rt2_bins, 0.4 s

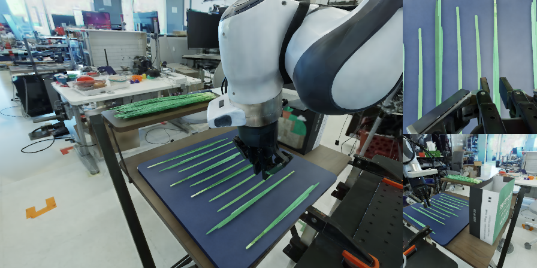R 489 81 74, -2 -36 -93, -100 -2 3, 21. Camera 290 437 361, 68 -57 -46, -62 -78 4

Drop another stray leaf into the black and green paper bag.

0 128 128 116 128 128 128 196
